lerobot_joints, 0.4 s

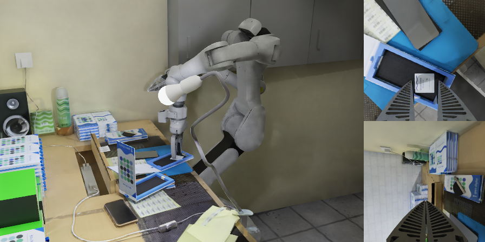R joints -127 12 9 -167 96 -14 -56, 434 -253 268, 92 0 -38, -38 0 -92, 0. L joints -14 30 120 -105 -142 49 44, 395 61 32, 2 -1 -100, -68 -74 0, 58. Camera 972 1679 820, -33 -88 -34, -94 35 0
{"right_j1.pos": -127.1, "right_j2.pos": 12.1, "right_j3.pos": 9.0, "right_j4.pos": -166.9, "right_j5.pos": 96.1, "right_j6.pos": -14.1, "right_j7.pos": -56.3, "right_grip.pos": 0, "left_j1.pos": -13.7, "left_j2.pos": 29.8, "left_j3.pos": 120.1, "left_j4.pos": -104.6, "left_j5.pos": -141.8, "left_j6.pos": 49.1, "left_j7.pos": 44.4, "left_grip.pos": 49}

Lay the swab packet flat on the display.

{"right_j1.pos": -127.1, "right_j2.pos": 12.1, "right_j3.pos": 9.0, "right_j4.pos": -166.9, "right_j5.pos": 96.1, "right_j6.pos": -14.1, "right_j7.pos": -56.3, "right_grip.pos": 0, "left_j1.pos": -14.4, "left_j2.pos": 28.4, "left_j3.pos": 122.5, "left_j4.pos": -104.0, "left_j5.pos": -141.1, "left_j6.pos": 47.3, "left_j7.pos": 42.5, "left_grip.pos": 49}
